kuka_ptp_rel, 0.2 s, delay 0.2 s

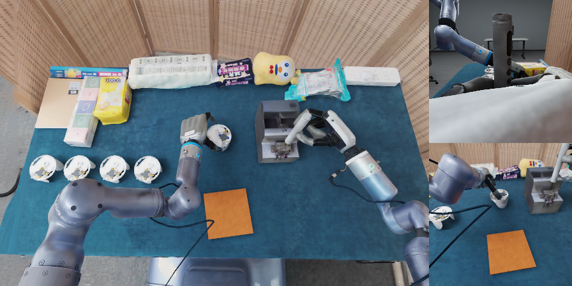R joints 23 -103 79 -52 -11 -39 -51, 493 -170 233, -9 100 4, 100 9 -1, 19, tips 2 99 118, -11 118 144, -13 82 82, -29 80 72, -47 77 73. L joints -77 -103 -21 -72 -4 66 32, 522 56 87, 20 -61 -76, 95 31 0, 94, tips -1 66 146, 10 153 154, 20 77 85, 31 83 75, 48 83 70. Camera 215 17 829, 35 5 -94, 9 -100 -1

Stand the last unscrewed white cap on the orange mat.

R: GRIP(0.0)
L: PTP_REL {A1 -1.06, A2 -1.05, A3 -0.68, A4 1.88, A5 -1.09, A6 0.06, A7 0.49}
L: GRIP(99.9)
